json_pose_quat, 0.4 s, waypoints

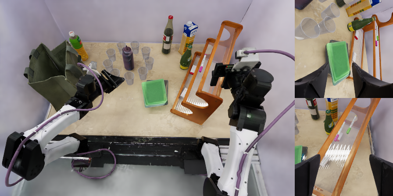R 254 -336 369, 97 -3 -24, 0 -100 9, 90. L 312 119 202, 83 -48 -28, -7 -59 80, 43. Camera -144 -34 890, 46 1 -89, 2 -100 0
{"right": {"position": [0.254, -0.336, 0.369], "rotation": [0.037, 0.786, 0.027, 0.616], "gripper": 0.090}, "left": {"position": [0.312, 0.119, 0.202], "rotation": [0.413, 0.778, 0.184, 0.436], "gripper": 0.043}}

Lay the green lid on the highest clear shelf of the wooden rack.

{"left": {"position": [0.276, 0.059, 0.081], "rotation": [0.555, 0.740, 0.294, 0.242], "gripper": 0.038}}
